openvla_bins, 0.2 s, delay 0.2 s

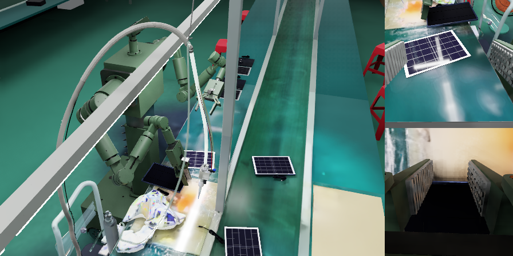R -26 263 1836, 32 84 43, -34 53 -78, 37. L 60 -88 2058, -41 84 -36, -88 -27 39, 83. Camera 1277, 0 -83 -56

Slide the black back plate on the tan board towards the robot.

131 121 123 128 128 128 119 128 128 128 128 128 128 255
